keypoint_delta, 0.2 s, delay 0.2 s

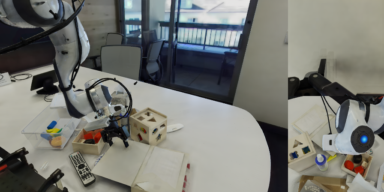R -119 607 682, 36 89 -29, -83 45 34, 86. Camera 642, 0 44 90, 100 1 0

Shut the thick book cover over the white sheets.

R500455500477523524503494511
